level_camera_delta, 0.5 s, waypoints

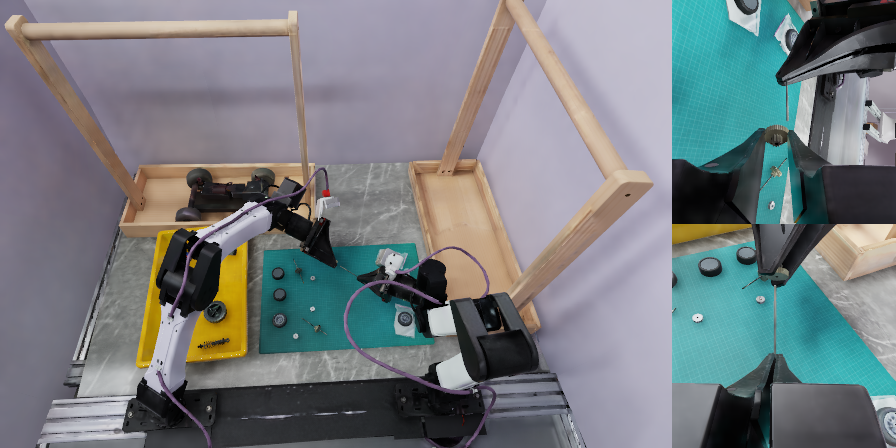R 74 884 439, -89 15 44, 42 -11 90, 1. L -3 858 478, 87 40 -28, 19 -81 -55, 19. Camera 972, 1 82 57, 100 -1 0

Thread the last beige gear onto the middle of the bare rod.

R496499505500500500499 L500493501502500500493
